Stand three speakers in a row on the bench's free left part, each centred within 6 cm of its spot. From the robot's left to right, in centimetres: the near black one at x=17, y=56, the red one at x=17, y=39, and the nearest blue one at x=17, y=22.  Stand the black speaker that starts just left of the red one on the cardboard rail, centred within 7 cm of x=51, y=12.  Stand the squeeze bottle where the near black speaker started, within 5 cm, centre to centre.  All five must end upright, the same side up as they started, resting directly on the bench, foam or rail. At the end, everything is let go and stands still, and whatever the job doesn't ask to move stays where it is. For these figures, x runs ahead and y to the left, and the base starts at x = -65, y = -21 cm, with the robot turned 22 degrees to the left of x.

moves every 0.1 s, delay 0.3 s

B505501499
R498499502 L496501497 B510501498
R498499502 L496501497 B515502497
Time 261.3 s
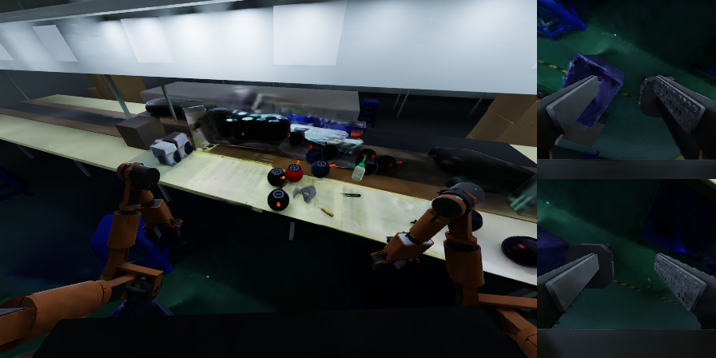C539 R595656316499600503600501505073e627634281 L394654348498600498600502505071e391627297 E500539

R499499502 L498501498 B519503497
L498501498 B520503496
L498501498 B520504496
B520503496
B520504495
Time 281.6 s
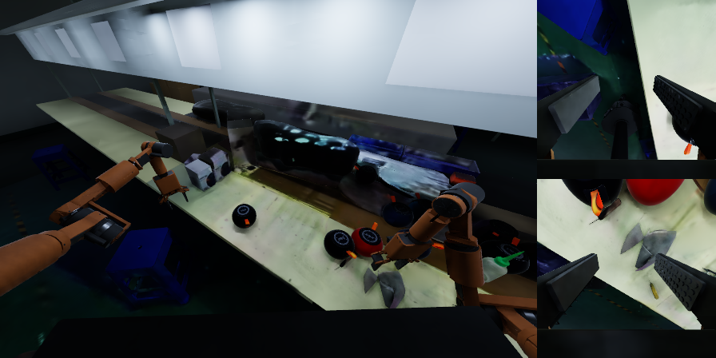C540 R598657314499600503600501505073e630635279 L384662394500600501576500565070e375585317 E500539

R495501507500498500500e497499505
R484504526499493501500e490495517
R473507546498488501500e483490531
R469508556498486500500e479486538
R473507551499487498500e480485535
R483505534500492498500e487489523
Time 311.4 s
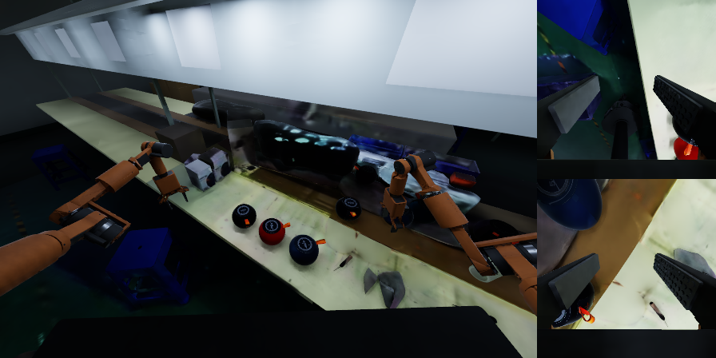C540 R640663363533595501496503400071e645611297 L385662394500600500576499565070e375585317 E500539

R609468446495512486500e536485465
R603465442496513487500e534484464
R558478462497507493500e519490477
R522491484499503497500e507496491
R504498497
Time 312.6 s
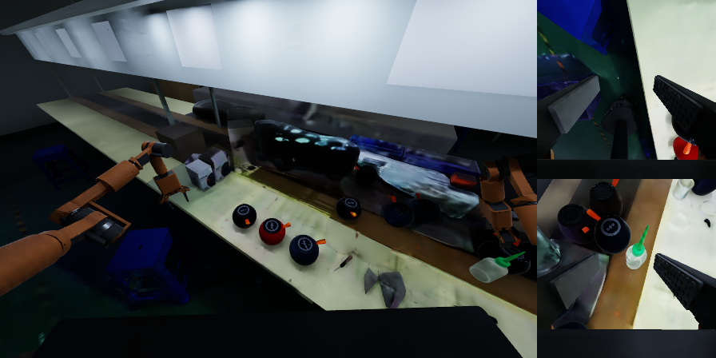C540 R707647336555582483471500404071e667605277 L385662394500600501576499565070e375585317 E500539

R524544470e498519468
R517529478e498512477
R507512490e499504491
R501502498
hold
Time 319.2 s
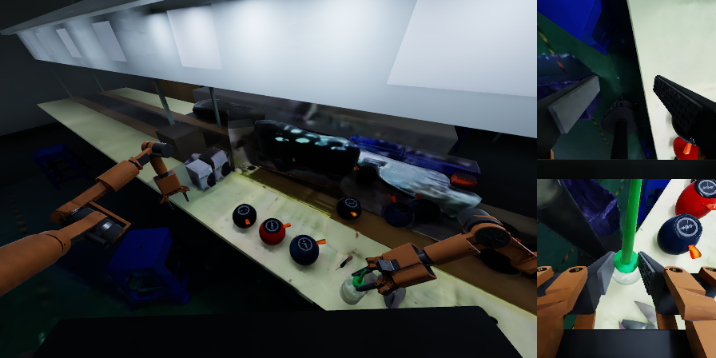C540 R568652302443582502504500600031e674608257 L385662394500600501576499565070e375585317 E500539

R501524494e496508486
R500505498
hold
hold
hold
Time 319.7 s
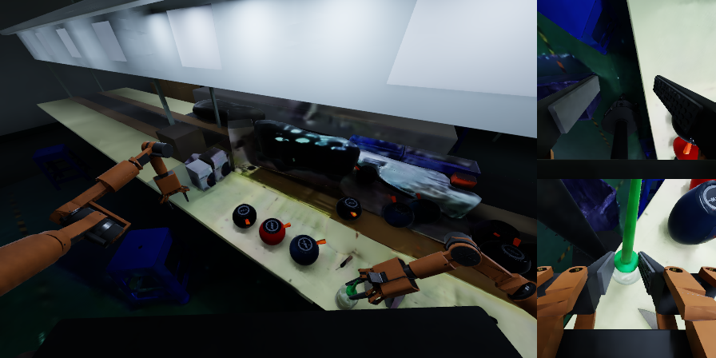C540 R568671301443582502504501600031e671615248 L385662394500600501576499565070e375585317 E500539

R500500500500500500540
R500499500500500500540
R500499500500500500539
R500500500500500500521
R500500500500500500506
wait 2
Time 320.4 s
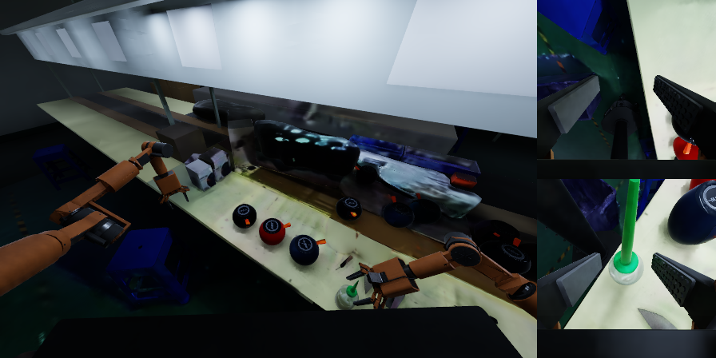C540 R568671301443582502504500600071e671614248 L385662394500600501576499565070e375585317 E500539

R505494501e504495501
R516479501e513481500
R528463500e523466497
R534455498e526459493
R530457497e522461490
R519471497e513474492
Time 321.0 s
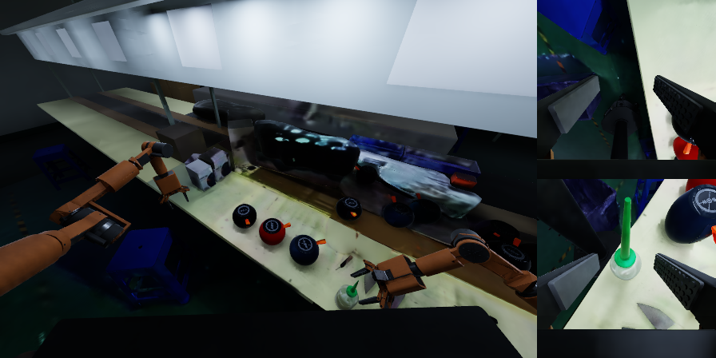C540 R572665302443582502504501600071e674610248 L385662394500600501576499565070e375585317 E500539

R508487499e505489496
R502497500
hold
hold
hold
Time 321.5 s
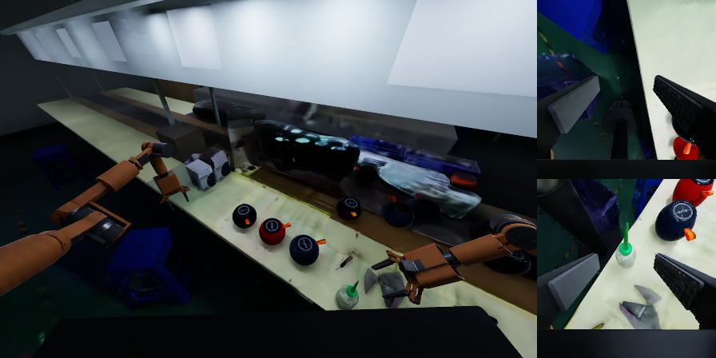C540 R582650301443582502505500600071e682596245 L385662394500600501576499565070e375585317 E500539

hold
hold
hold
hold
hold
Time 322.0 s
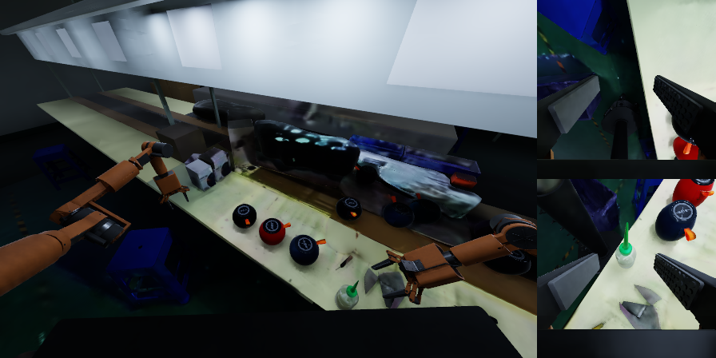C540 R582650301443582502505500600071e682596245 L385662394500600501576499565070e375585317 E500539

hold
hold
hold
hold
hold
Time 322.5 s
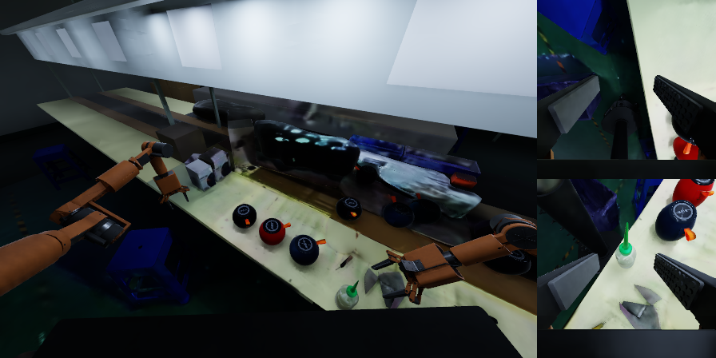C540 R582650301443582502505500600071e682596245 L385662394500600501576499565070e375585317 E500539

done
